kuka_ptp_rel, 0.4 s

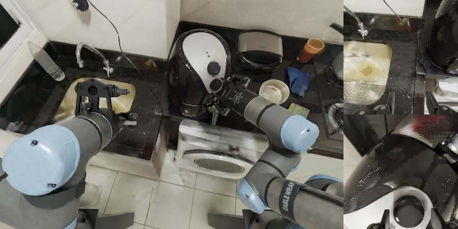R joints -45 -84 -150 24 75 145, 470 -173 241, 78 40 -48, -63 50 -60, 58. L joints -108 -53 -136 -44 99 -12, 326 143 308, 61 -5 -79, -7 -100 0, 46. Camera 89 -4 773, 45 0 -89, 0 -100 0

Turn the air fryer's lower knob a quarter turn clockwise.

R: PTP_REL {A1 -0.34, A2 -1.14, A3 0.35, A4 0.84, A5 0.30, A6 -0.17}
R: GRIP(58.0)
L: GRIP(46.4)
